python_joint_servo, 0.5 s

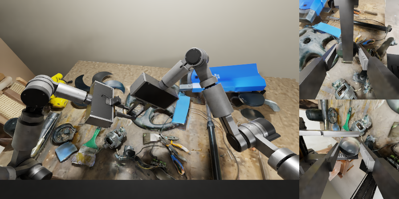R joints 158 -104 -109 -57 53 104 36, 481 70 267, -10 64 -76, 11 -76 -65, 35. L joints -115 -88 121 -121 -48 95 23, 482 74 260, 12 -75 -64, -99 -15 -1, 34. Torso joints 577. Base. Camera 144 1 731, 66 0 -75, 0 -100 -1
right.servo_j([2.750, -1.818, -1.898, -0.988, 0.931, 1.814, 0.631])
right.gripper.move(0.035)
left.servo_j([-2.003, -1.540, 2.114, -2.116, -0.846, 1.664, 0.397])
left.gripper.move(0.034)
torso.move(0.577)
base.move(0.000, 0.000, 0.000)

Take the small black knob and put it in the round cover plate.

right.gripper.move(0.052)
left.servo_j([-2.003, -1.540, 2.114, -2.116, -0.846, 1.663, 0.396])
left.gripper.move(0.000)
